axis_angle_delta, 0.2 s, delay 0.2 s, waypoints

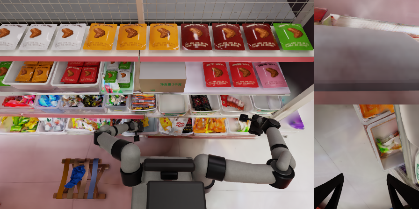R 301 -535 540, 11 -4 -99, 91 -39 12, 69. L 405 225 240, 31 4 -95, -11 99 0, 65. Camera -106 33 1592, 47 2 -88, 2 -100 -1

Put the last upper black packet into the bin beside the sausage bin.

right position: 0.0 0.0 0.0; rotation: 0.13 -0.83 0.54 0.2; gripper: 7.0
left position: 0.0 0.4 3.9; rotation: 0.29 -0.74 -0.60 5.9; gripper: 2.4
